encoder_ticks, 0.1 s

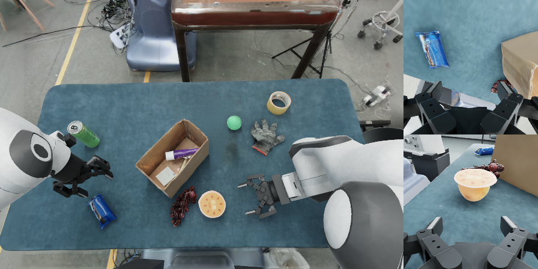R joints -4 29 -10 -139 59 105 140, 334 -159 36, -24 87 -43, 96 29 6, 85. L joints 58 -20 -40 -151 -28 115 -43, 330 307 187, -18 -31 -93, 60 -79 14, 82. Camera 225 -29 847, 40 4 -91, 6 -100 -2
2001,2382,1933,464,2724,3248,3637,85,2709,1815,1592,326,1725,3352,1562,82

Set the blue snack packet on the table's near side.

1983,2278,1869,463,2607,3256,3614,85,2783,1913,1605,283,1786,3470,1593,82
